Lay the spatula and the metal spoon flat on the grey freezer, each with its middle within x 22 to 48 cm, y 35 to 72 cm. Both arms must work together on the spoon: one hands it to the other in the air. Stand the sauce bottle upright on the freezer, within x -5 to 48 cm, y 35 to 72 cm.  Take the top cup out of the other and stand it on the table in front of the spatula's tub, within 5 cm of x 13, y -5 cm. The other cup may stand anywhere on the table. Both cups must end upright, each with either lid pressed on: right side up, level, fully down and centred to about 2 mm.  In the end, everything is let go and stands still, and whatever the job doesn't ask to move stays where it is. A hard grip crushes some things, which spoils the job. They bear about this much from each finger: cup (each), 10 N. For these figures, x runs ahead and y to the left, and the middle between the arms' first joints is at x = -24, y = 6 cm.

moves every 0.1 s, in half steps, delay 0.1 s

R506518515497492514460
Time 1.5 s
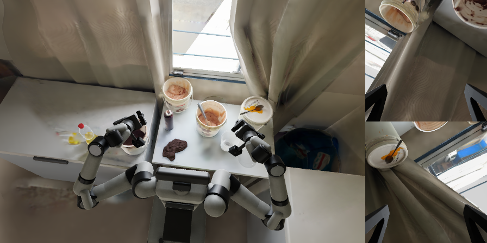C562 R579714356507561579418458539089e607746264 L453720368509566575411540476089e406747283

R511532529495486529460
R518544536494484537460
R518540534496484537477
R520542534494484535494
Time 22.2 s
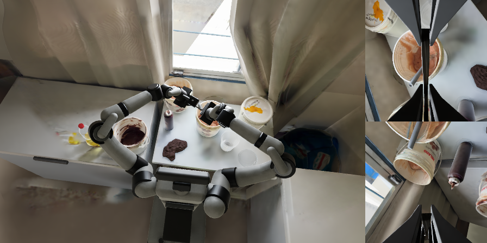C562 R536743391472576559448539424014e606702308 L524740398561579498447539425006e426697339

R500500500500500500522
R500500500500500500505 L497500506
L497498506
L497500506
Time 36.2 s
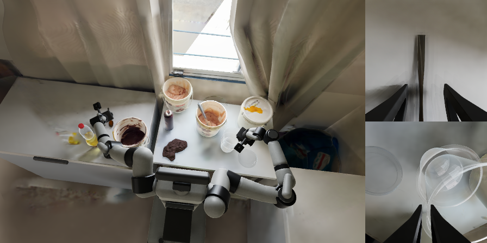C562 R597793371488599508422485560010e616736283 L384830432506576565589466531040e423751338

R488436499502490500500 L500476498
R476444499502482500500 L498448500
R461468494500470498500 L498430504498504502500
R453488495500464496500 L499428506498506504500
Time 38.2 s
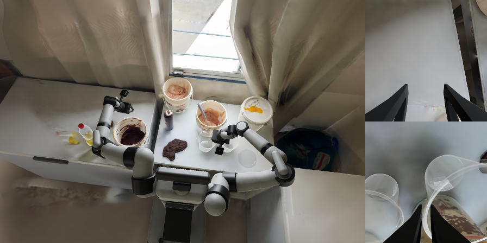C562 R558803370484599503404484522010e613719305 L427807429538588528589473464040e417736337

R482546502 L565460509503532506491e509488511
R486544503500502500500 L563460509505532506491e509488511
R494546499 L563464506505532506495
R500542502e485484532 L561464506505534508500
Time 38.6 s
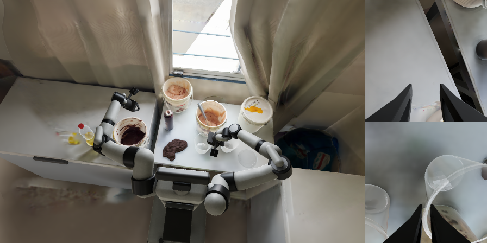C562 R555811370485599502404485524010e611717311 L439802429540590519580476445031e419733339

R503524506e485470530 L563458509507534507500
R507508505 L565456509509534507500
R502500504 L565456509511534507500
R502502500 L563458507511534507500
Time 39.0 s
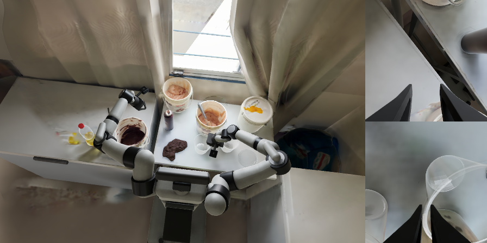C562 R555814370485599503404484524010e609715315 L451797429539591513566482427031e421730341

R502504500e490474515 L563458507511534509500
R504504502e488470517 L565456507513534509500
R502498504 L565456507513534507500
L565458505513536507500
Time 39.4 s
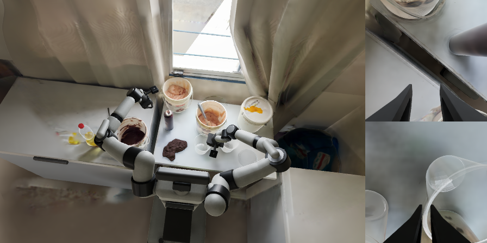C562 R555814370485599503404485524010e608712317 L463792429536593510548490413031e423727343

L563460506511534509500e515494512
Re489478511 L565462505511534509500e518496514
Re489476513 L569466503511534507500
L563462504511534509500
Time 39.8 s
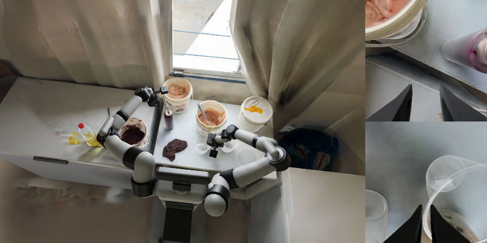C562 R555814370485599503404485524009e607711318 L475787429533594508527498404031e426725345

L565464503511534509500
L567464503511536507500
L565468503509534507500
Re491484509 L562472502507532509500
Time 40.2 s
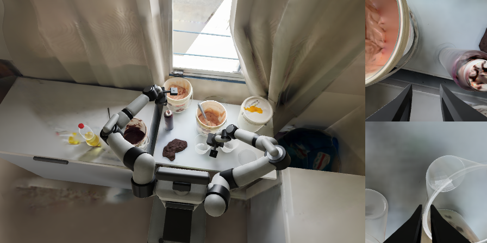C562 R556814371485599503404485524009e606709319 L487783429530595505503505400031e430723348

Re491482509 L563474504509532509500
L561474502509532509500
L559476502507532509500
L559476502507532511500
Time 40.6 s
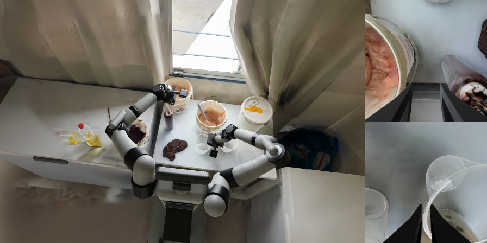C562 R556814371485599503404485524009e605708319 L499780428525597503480508402031e437722352

L561478502507532511500
L562480500505532510500
L561480502505532510500
Re493488507 L559482502505530512500
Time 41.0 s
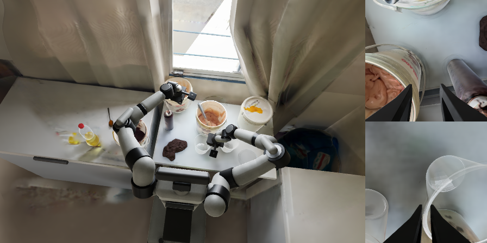C562 R556814371485599503404485524009e605708320 L511778428520598501459509409031e445721356

Re493488507 L560482500507530511500
L564482497507532509500
L558482498505530510500
L546484501505524510500
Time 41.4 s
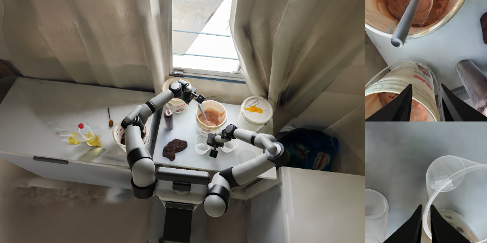C562 R556814370485599503404485524009e604707320 L523777427514599500440508421031e454720358

L536482502505518508500
L521484504505510506500e528470501
L515486505504508504500e526468501
L517484506504510504500
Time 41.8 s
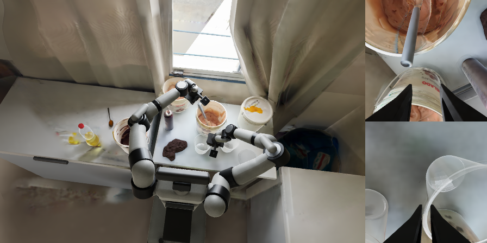C562 R555814371485599503404485524009e604707320 L527777426510600500432507427031e460718359

L523484504502510504500
L522486502502510504500
Re494490505 L517486504504508504500
Re494490505 L513486505504508504500e524476498
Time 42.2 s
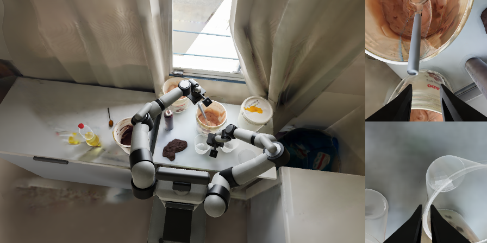C562 R556814370485599503404484525009e604706321 L531777426508600500427506432031e464716360

L513484505504508504500e526472497
L513484505504506502500
L510486503
L502490504
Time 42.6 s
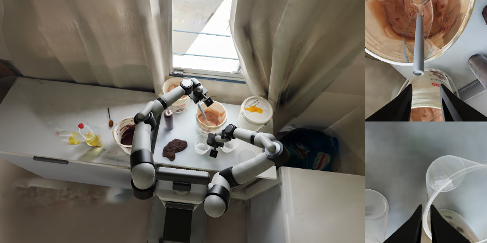C562 R556814370485599503404485524009e604705321 L533775426507600501425506435031e467714359

L500492504
L500490504
L500490504
L500492504
L502496502
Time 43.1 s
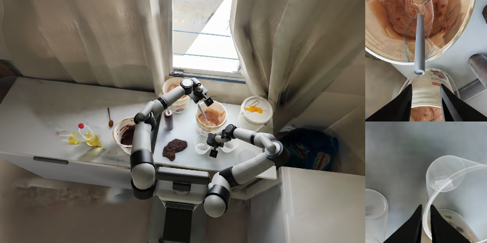C562 R556814371485599503404485524009e604705321 L533774427507600502425506434031e467713359

hold
hold
hold
hold
